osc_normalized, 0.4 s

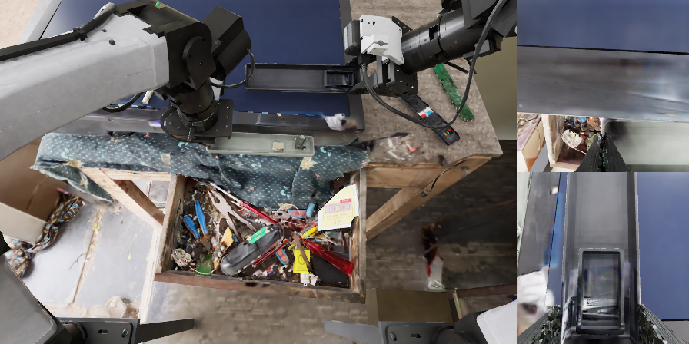R 415 -158 179, 27 59 -77, 94 0 33, 47. L 339 99 95, 13 3 -99, -2 -100 -3, 1. Camera 53 2 552, 43 0 -90, 1 -100 0

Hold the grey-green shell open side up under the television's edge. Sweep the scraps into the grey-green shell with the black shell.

[0.240, 0.519, 0.002, -0.019, -0.082, -0.004, 0.93, 0.020, 0.331, 0.001, 0.006, -0.007, -0.002, 1.00]
